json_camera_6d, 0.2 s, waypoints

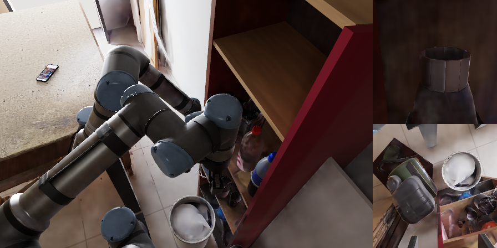R 75 159 752, 1 60 80, -5 -80 60, 63. L 290 -72 1097, 87 -22 45, 47 69 -56, 56. Camera 1194, 0 -60 -80
{"right": {"position": [0.075, 0.159, 0.752], "rotation": [-0.999, 0.046, -0.027, -0.053, -0.796, 0.603], "gripper": 0.063}, "left": {"position": [0.290, -0.072, 1.097], "rotation": [0.182, -0.692, -0.698, 0.467, 0.686, -0.558], "gripper": 0.056}}

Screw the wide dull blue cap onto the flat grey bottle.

{"right": {"position": [0.075, 0.159, 0.752], "rotation": [-0.999, 0.046, -0.027, -0.053, -0.796, 0.603], "gripper": 0.063}, "left": {"position": [0.289, -0.073, 1.096], "rotation": [0.182, -0.692, -0.698, 0.467, 0.686, -0.558], "gripper": 0.016}}
